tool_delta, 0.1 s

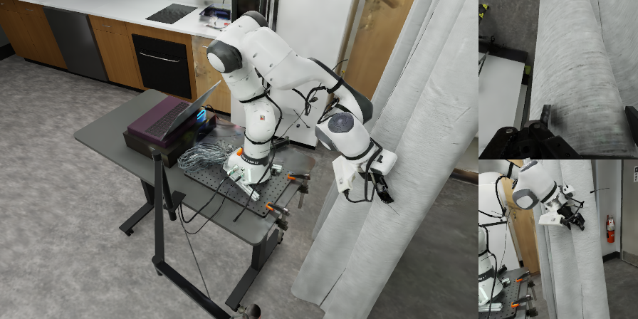R 479 762 632, 61 79 -4, 7 0 100, 75. Camera 1075, 0 70 72, 100 0 0

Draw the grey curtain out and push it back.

R514457490498502498491
